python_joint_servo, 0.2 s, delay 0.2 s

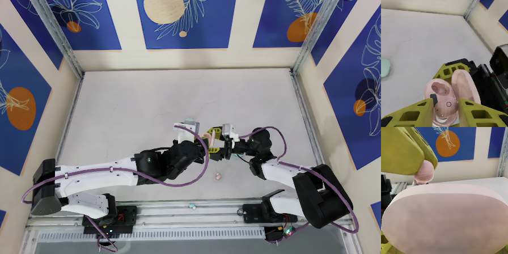R joints 22 72 16 56 -58 2, 214 -65 201, 17 99 0, 99 -17 -2, 58. L joints -75 76 59 -15 -36 -41, 197 -44 258, 75 -51 -42, -39 -85 35, 19. Camera -179 -9 961, 52 0 -86, -2 -100 -1
right.servo_j([0.387, 1.253, 0.277, 0.977, -1.013, 0.032])
right.gripper.move(0.058)
left.servo_j([-1.304, 1.320, 1.038, -0.260, -0.624, -0.718])
left.gripper.move(0.019)

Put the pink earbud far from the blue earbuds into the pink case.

right.gripper.move(0.018)
left.servo_j([-1.305, 1.351, 1.000, -0.197, -0.607, -0.733])
left.gripper.move(0.015)
